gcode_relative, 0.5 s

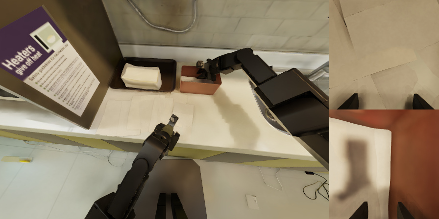R 693 -167 65, 41 50 -77, 90 -6 44, 26. L 377 -1 15, 59 -36 -72, -55 -84 -3, 49. Base. Camera 216 26 493, 50 1 -87, 1 -100 0

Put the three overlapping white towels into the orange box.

T1 G91 G1 X-7.4 Y-0.6 Z39.9 A1.7 B5.7 C-8.5 S27.8
T2 G91 G1 X2.7 Y-5.7 Z-0.1 A-0.1 B-0.1 C0.8 S49.9
